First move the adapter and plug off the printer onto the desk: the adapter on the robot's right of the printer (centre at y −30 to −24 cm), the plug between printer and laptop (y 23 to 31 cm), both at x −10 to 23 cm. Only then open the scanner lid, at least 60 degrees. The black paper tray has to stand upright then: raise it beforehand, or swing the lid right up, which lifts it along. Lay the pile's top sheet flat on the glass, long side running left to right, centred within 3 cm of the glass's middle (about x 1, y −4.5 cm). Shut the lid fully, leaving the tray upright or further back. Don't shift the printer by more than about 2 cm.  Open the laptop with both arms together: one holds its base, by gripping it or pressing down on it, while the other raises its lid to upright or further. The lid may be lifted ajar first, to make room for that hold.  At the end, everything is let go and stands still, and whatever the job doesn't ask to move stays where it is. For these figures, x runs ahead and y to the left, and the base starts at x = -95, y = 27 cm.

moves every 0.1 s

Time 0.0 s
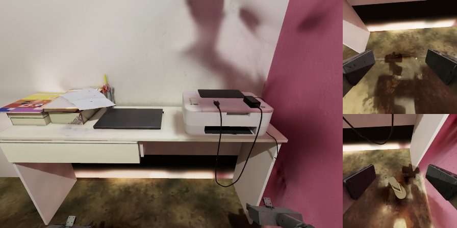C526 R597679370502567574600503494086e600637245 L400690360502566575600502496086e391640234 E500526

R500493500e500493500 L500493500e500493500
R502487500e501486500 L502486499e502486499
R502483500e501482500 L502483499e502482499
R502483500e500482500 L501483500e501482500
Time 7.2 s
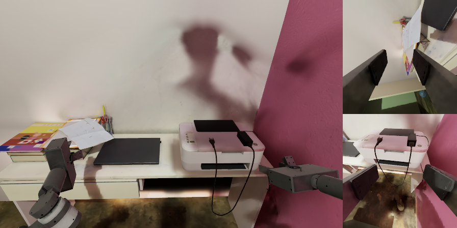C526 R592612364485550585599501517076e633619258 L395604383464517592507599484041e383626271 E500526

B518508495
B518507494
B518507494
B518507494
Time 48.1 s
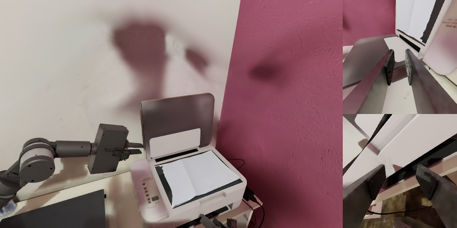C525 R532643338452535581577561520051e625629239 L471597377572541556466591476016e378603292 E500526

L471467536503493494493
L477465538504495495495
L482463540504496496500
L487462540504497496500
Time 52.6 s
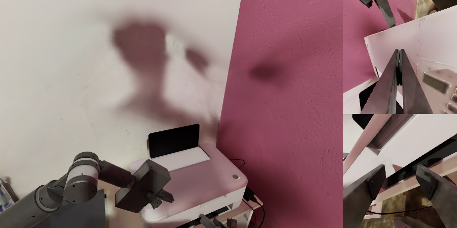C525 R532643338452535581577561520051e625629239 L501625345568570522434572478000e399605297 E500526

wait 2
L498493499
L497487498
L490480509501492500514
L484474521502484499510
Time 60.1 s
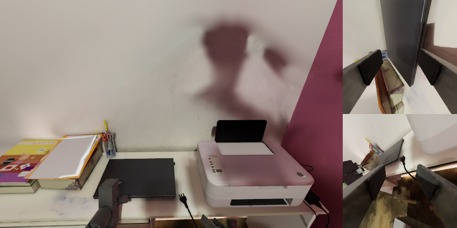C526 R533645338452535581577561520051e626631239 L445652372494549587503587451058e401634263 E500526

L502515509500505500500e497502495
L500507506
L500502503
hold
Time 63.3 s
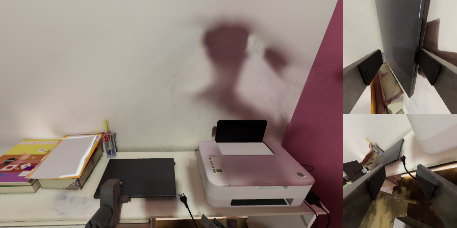C526 R533645338452534581577561520049e625631240 L445656376496550587502587450058e400634264 E500526

R483500509500500500495 L500498501
R469500518501499499481 L500494501
R458500525501499499482 L499492501
R456503531503496490479 L499489503
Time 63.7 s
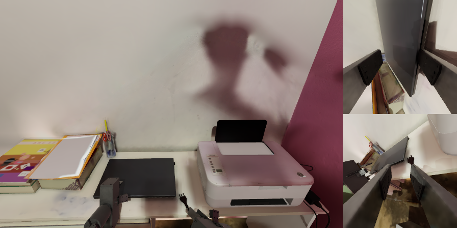C526 R519646347452535581579557522025e613632251 L445655376496551586502586449059e400633265 E500526

R458506536505493482483 L500486504501500500500
R467509534505491478489e469484549 L500483505
R475509529506490475493 L500483507502500500500
R478509529507491475495 L500482509e505497505
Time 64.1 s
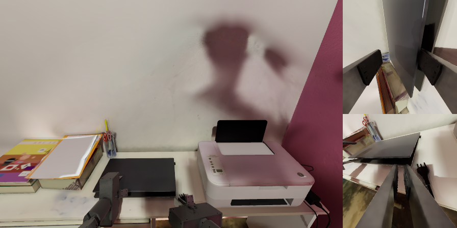C526 R507650359455544578589529535008e602627270 L445649378496550587501587450059e401632267 E500526

R480510531507491475500 L500482510502500500500e505497506
R481507532505493484496 L500486508
R482505531503496492500 L499490505
R484504525501498496500 L500494503
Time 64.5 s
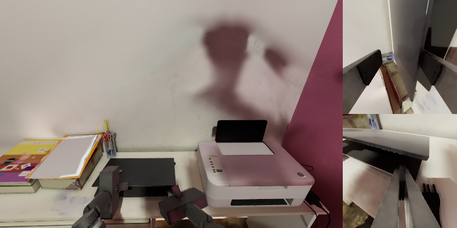C526 R498655374460550577589501545000e590617283 L445643381496548588501588452059e403631269 E500526

R487505522 L500498501
R492504513
R496503505
R498502501
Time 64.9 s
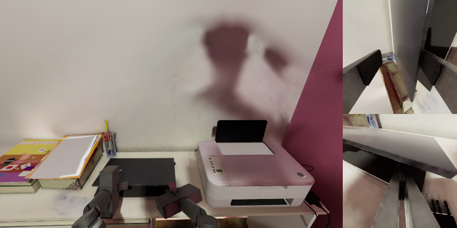C526 R495657379460550577589501546000e585614284 L445643381496548588501588452059e403631269 E500526

hold
hold
hold
R500501500
R500502500
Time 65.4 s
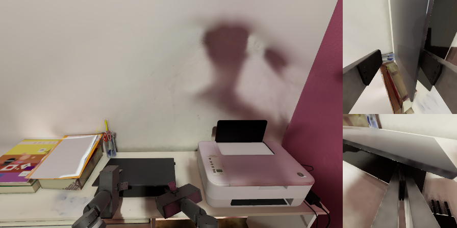C526 R495657379460550577589501546000e584614284 L445643381496548588501588452059e403631269 E500526

R500502500
R500503500
R500503500
R500503499
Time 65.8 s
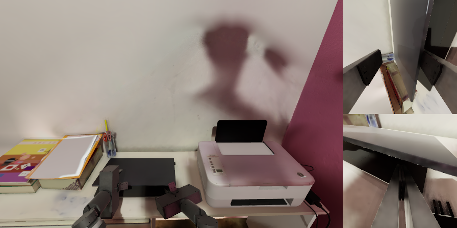C526 R495658379460550577589501546000e584614284 L445643381496548588501588452059e403631269 E500526

R500503499e502496504
R500503500e502495505
R501503500
R501503499
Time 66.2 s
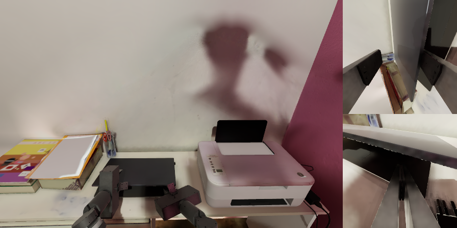C526 R494658379459549577588501547000e584613285 L445643381496548588501588452059e403631269 E500526

R500500500
R500500500
hold
hold
R501502500
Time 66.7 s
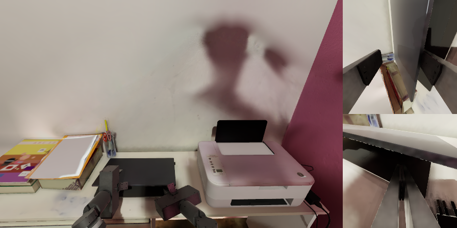C526 R494658379459549577588501547000e584613285 L445643381496548588501588452059e403631269 E500526

R501503499
hold
hold
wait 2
L500495502501500500500
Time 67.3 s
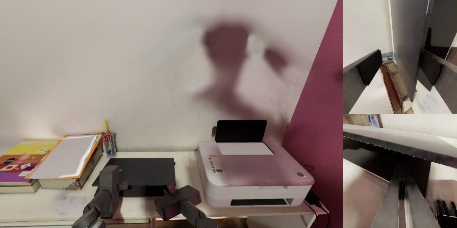C526 R494658379459549577588500547000e584613285 L445643381496548588501588452059e403631270 E500526

L500491505
L500483510503500500500
L499476513504500500500
L499470518504500500500
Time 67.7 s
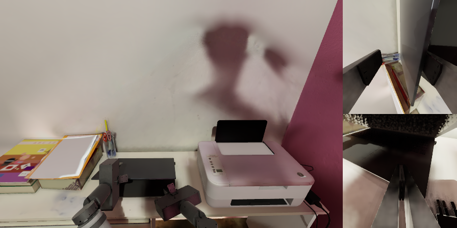C526 R494658379459549577588500547000e584613285 L444634386496544590502590456059e403628274 E500526

L499466523504500500500
L499465526504500500500
L499466529503500501500
L499468532503500501500e499475528
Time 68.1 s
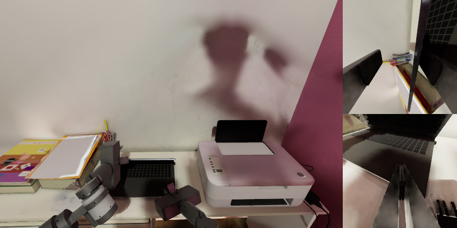C526 R494658379459549577588500547000e584613285 L444620398496539592502592461059e405621283 E500526

L499469533504500500500e498474527
L499472535504500500500
L498476537503500500500
L498479539504500500500
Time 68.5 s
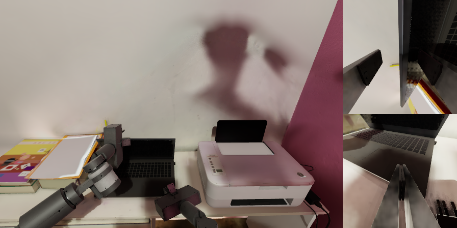C526 R494658379459549577588500547000e584613285 L443609414496534594502594467059e406609294 E500526

L498483541504500501500
L499486540503500501500e504467520
L500490538503500500500e506466519
L498493533503500500500
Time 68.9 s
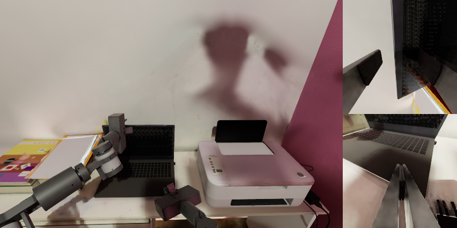C526 R494658379459549577588500547000e584613285 L442604431496529596502596471059e409596301 E500526

L499496528503500501500
L500497520
L499499513
L500498506
